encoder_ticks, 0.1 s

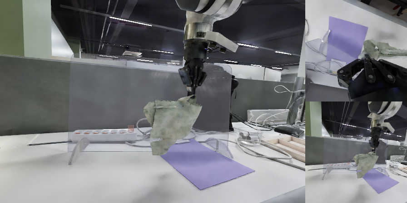R joints 1 -9 -3 -143 3 135 -22, 456 -10 261, 1 3 -100, -29 96 2, 1. Camera 40 309 282, 91 -39 -10, -39 -92 5
2061,1948,2012,418,2084,3588,1801,1

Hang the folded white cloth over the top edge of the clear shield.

2047,1902,2019,510,2052,3445,1914,0
